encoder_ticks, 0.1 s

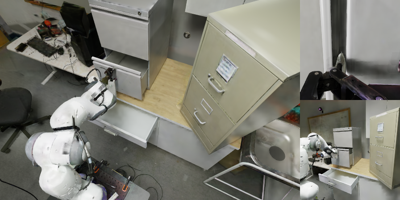R joints 11 5 12 -117 -137 152 52, 694 261 274, 98 9 -18, -18 -2 -98, 79. Camera 97 -348 1117, 50 28 -82, 49 -87 0
2177,2110,2187,722,485,3775,2641,79

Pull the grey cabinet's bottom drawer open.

2187,1989,2206,534,492,3758,2690,79
